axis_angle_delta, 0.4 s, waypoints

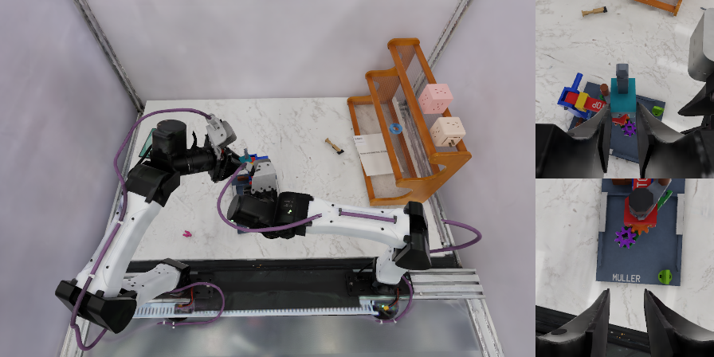R 175 59 221, 75 22 -62, 22 -97 -7, 29. L 246 102 325, 40 -85 -34, -91 -42 -2, 20. Camera -167 28 953, 50 0 -87, -1 -100 -1

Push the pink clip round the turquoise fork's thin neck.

right position: -5.1 2.2 -1.7; rotation: 0.34 -0.39 0.86 14.9; gripper: 3.0
left position: 0.4 0.1 0.1; rotation: 0.22 -0.23 0.95 2.0; gripper: 0.0
